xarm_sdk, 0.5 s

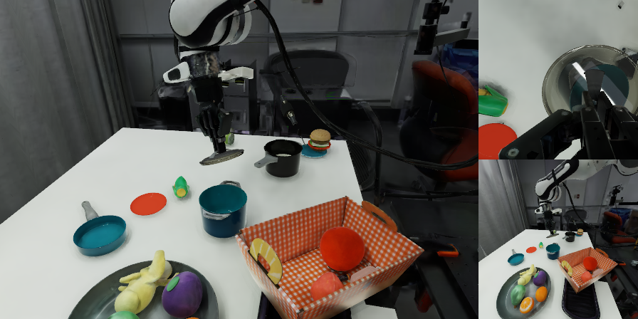R 627 -247 174, -21 24 -95, -71 63 32, 11. Camera 482 403 511, 13 -86 -49, -99 -14 -1
arm.set_servo_cartesian([627.0, -247.0, 173.9, 161.6, 1.9, -132.4])
arm.set_gripper_position(111)

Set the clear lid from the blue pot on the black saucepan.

arm.set_servo_cartesian([612.5, -255.5, 181.3, 163.0, 0.9, -131.9])
arm.set_gripper_position(0)
